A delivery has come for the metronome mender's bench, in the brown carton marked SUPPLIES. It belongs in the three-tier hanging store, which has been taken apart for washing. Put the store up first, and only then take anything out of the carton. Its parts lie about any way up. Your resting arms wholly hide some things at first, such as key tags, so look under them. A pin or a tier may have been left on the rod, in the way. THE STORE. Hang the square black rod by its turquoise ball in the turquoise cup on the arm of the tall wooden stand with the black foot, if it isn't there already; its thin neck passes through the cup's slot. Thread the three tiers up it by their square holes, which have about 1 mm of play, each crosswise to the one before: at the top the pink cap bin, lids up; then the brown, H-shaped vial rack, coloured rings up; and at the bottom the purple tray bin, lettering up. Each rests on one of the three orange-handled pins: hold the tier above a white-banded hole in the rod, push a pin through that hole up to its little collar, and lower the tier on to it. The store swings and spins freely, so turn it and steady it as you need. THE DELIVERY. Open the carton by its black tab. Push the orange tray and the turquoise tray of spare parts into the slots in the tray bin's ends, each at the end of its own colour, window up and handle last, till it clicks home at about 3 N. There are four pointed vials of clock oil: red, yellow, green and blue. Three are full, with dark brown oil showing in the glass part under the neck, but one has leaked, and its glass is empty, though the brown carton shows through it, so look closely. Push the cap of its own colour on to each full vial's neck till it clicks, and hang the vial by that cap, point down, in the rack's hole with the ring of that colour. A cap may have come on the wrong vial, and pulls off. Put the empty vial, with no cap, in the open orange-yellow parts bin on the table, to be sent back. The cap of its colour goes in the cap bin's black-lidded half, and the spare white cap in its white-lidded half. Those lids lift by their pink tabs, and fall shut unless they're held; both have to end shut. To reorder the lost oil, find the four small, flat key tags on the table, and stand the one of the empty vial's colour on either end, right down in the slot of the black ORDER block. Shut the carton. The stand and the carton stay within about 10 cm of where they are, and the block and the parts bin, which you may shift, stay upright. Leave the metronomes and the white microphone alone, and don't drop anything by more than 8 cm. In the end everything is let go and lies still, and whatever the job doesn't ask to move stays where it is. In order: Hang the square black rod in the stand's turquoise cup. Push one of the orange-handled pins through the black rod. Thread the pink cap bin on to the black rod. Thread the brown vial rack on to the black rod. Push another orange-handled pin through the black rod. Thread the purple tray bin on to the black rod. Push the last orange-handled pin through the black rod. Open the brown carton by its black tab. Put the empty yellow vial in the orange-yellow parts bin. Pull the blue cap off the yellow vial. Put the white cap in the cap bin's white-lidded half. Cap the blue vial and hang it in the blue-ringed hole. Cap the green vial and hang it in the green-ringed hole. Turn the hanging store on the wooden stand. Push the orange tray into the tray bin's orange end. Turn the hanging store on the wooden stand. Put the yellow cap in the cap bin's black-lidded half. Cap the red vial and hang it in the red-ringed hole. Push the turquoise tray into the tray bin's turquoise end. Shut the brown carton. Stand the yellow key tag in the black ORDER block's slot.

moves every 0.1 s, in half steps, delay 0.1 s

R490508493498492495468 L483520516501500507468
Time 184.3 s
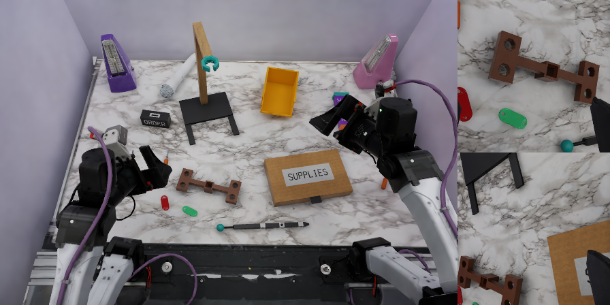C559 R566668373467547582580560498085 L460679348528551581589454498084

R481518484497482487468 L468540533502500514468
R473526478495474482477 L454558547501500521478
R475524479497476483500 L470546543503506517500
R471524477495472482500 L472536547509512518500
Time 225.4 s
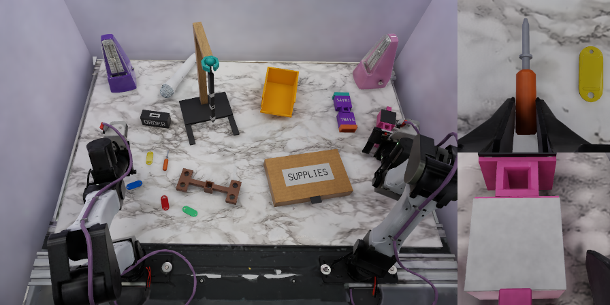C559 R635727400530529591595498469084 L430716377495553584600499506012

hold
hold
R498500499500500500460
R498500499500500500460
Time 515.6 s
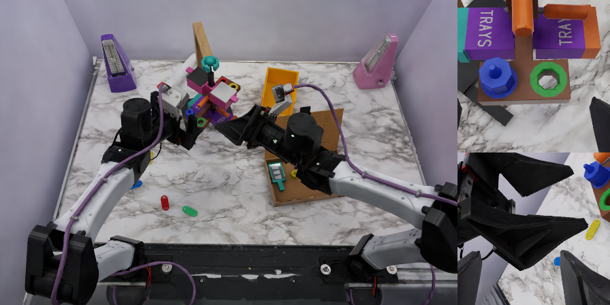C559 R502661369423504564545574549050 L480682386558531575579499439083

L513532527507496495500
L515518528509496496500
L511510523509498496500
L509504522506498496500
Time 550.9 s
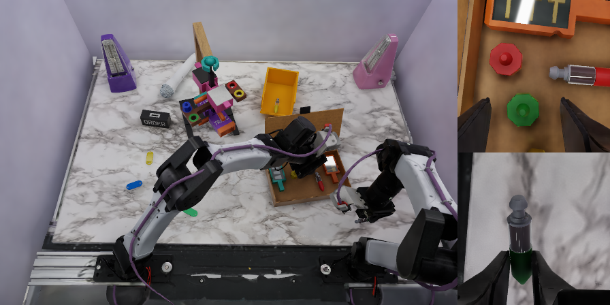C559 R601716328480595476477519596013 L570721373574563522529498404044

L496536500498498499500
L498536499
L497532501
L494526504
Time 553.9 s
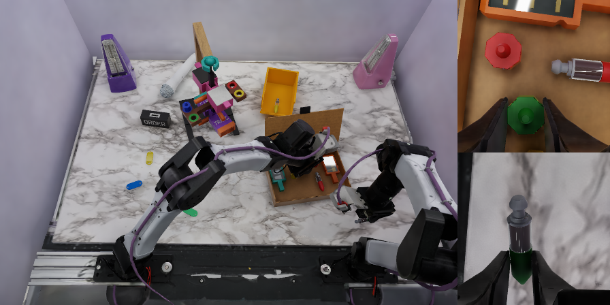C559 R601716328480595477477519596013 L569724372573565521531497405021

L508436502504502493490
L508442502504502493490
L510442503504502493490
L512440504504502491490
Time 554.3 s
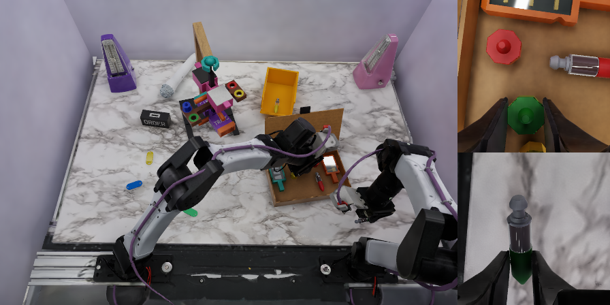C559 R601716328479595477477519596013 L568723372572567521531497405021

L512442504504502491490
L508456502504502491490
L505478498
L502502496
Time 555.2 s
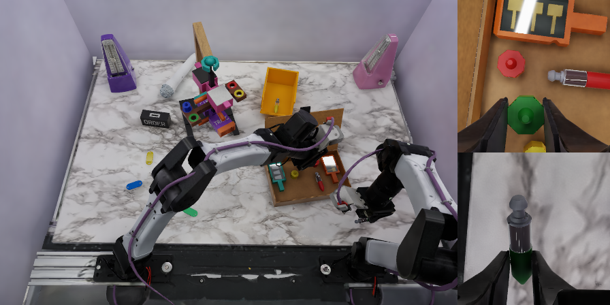C559 R601716328479595477477519596013 L570713373575562523530498405021

L498516499
L498516499
L498516499
L498516499
L498516499
L498514499
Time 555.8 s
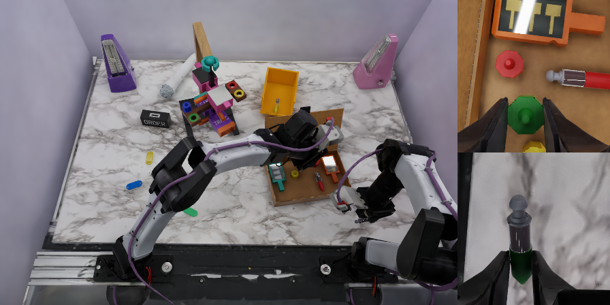C559 R601716328479595476477519596013 L570713373575562522530498405021

L500512500
L500510500
L500506500
hold
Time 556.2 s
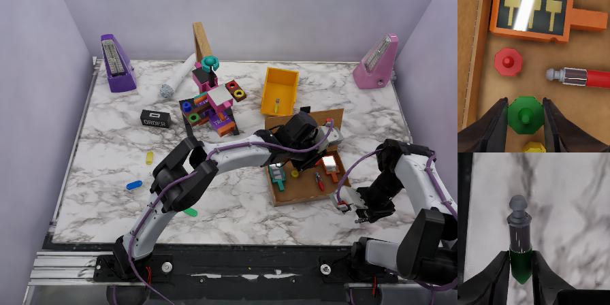C559 R601716328479595477477519596013 L570715372575563522530498405021

hold
hold
R487490513510506507490 L476482495502492496490
R471478526518510513490 L450466488503484490490
R463472535523512516490 L433450487503478486490
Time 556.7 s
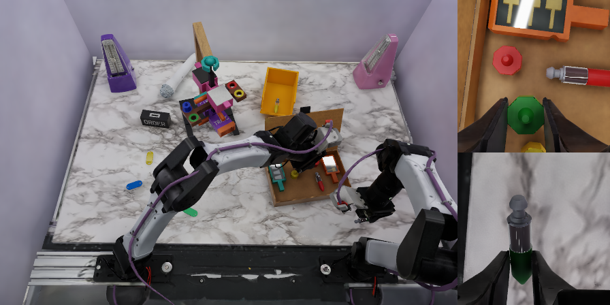C559 R601716329478595478477517596013 L568718371574564521530497405021

R455464545528516521490 L436398493510474476490
R454458551530518521490 L447366503513472469490
R455458554530520521490 L451368505513474469490
R450452560531520522490 L446378500512474470490
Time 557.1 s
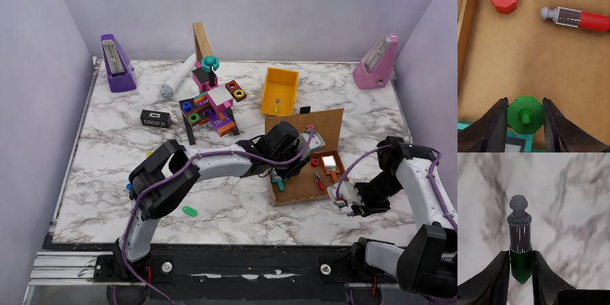C559 R595712332469594489480505598013 L557713366575561527538496407021

R445448566534520526490 L441390497510474471490
R442446572536518527490 L440400495508474475490
R438442570534518530490 L440398495509474473490
R433440567531514531490 L439396497509474473490
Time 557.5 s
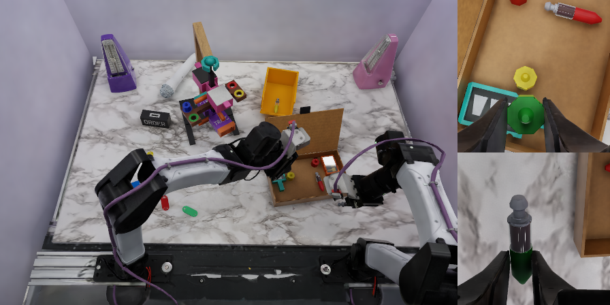C559 R587707337459591501486493599013 L548702363578552535545494411021

R434438565529514532490 L438402494508476475490
R427436562526510533490 L432406493507474477490
R422432557522510536490 L428414489506474479490
R423432556521508535490 L426426488504474482490
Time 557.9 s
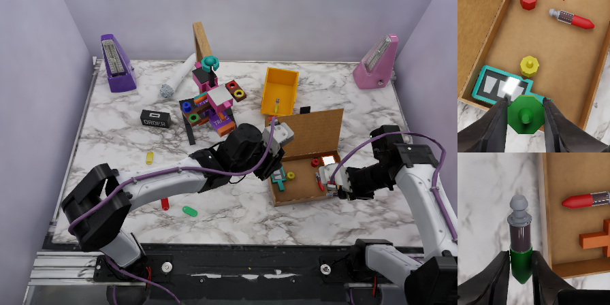C559 R578701341448585509490484598013 L539691360579544543551492414021

R418432553515506537490 L426426488503474481490
R413430553513504538490 L426426488503474481490
R412432550511502537490 L426436488501474485490
R398424552510498543490 L415430482500472482490
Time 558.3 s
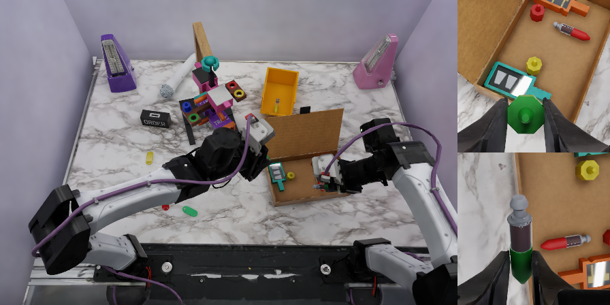C559 R567695343437577510492480598013 L530680357579534551557489419021

R383416551507496548490 L405424480501470480490
R369404553509494554490 L394418474501468480490
R361396554510494556490 L392412471500468478490
R374400551509496554490 L403422474499470479490
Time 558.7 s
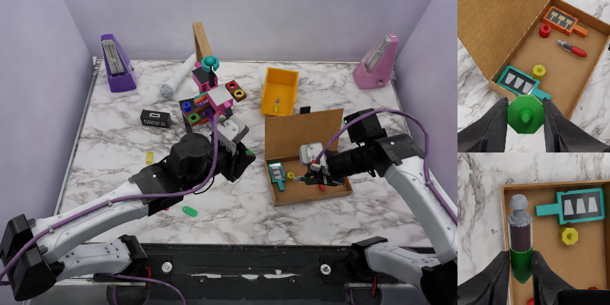C559 R552688345425566506491481598013 L517666352577522560563484424021

R387404551509496549490 L416436476496474485490
R399406550511496546490 L427446481496476487490
R421418546513498538490 L447460485496482491490
R419416542512496539490 L467464490498488495490
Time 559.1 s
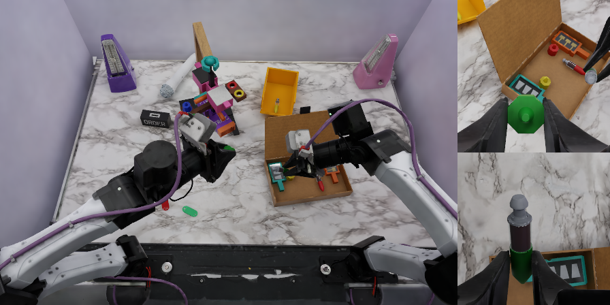C559 R538680348415552502491481598013 L506656349572513568569479431021

R412414541513494540490 L479470496501494498490
R404410540513492542490 L489476499
R395410540513492542490 L489478499
R395410541513492542490 L490478497
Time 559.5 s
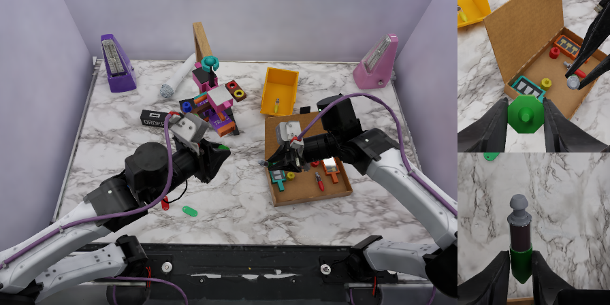C559 R528676349409542499490482598013 L503653348571512569570478432021

R399410541513492540490 L489478499
R423418538514494534490 L489478499
R459438538517502524490 L491476500
R488456537516508517490 L493480501
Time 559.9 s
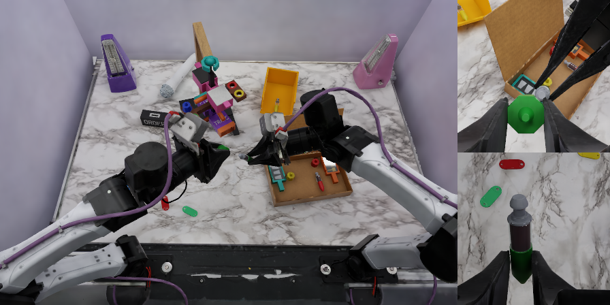C559 R516672351406533494488482598013 L503653348571513569570478432021

R495462533516508512490 L495488502
R496466530514508512490 L500508504
R494466526514506512490 L506520505
R494466526514506512490 L510526507
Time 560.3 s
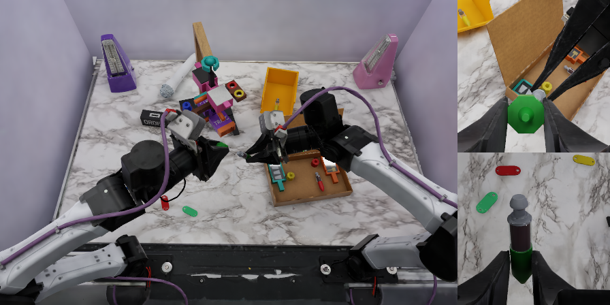C559 R516671352405531495489482598013 L502651348570511570571478433021

R494466526514506512490 L513530506
R494466526514506512490 L515532505
R494468526514506512490 L517530506498500499490
R496472522513504509490 L517526506
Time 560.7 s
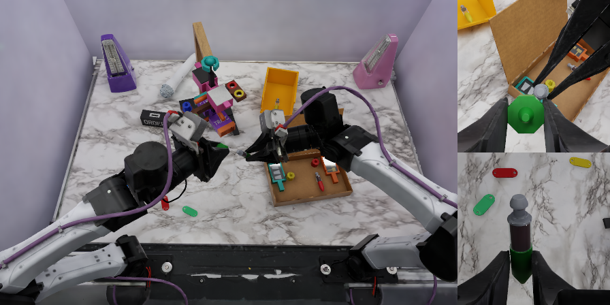C559 R515670353405530496490481598013 L503653349569513571572478434021

R496478516512504508490 L515522505
R497484510509502504490 L514518503
R497488505505502503490 L514512503502502496490
R499496502 L513510502
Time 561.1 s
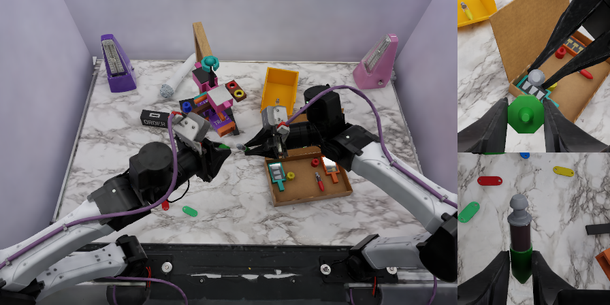C559 R515667355404527499492476597013 L504655349569513571572479434021

L513512500
L512514499
L512514499
L509514500
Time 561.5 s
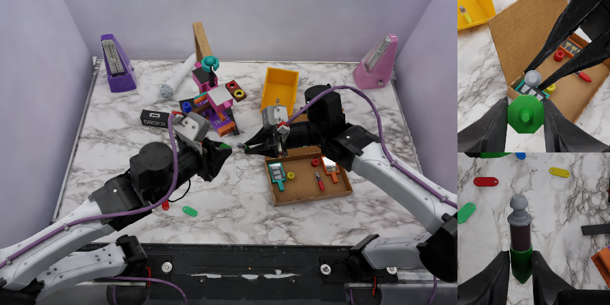C559 R515667355404527500493475596013 L504654349569512571572478434021

L509514500
L507512499
L505504498
hold
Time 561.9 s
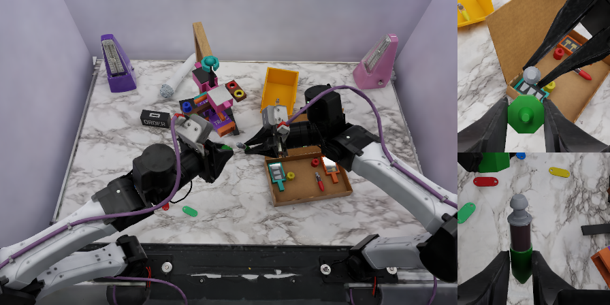C559 R515667355404527500493475596013 L505656350570512571571478433021

hold
hold
hold
hold
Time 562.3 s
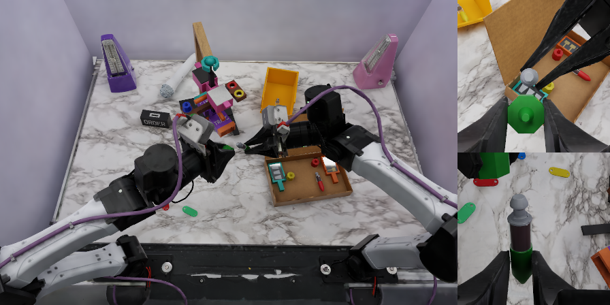C559 R515667355404527500493475596013 L506657350570512570571478433021

hold
L496482503
L496464504500502500490
L504450513504502497490
L513440522504504496490
L514466521
L513488513502504501490
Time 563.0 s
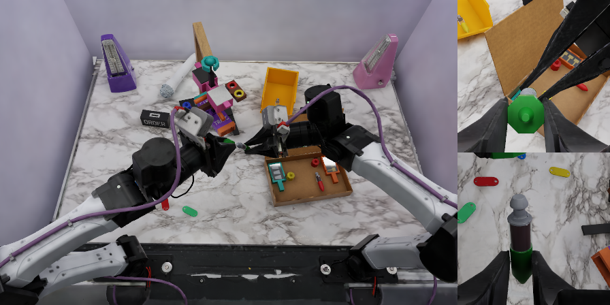C559 R515667355404527500493475597013 L506651352570510571571478433021

L511500505
L508500502502504501490
L507502504
L510510503
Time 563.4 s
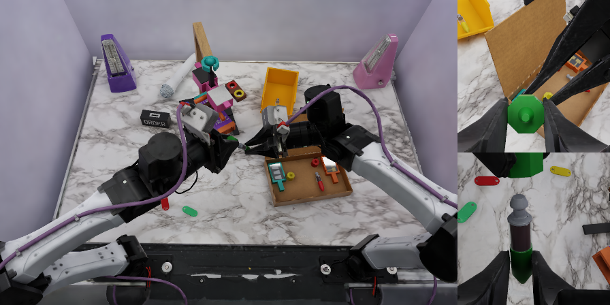C559 R515667355404527500493475597013 L508652353570511571571478434021

L512516504499502502490
L513514502
L507506504
L506502501
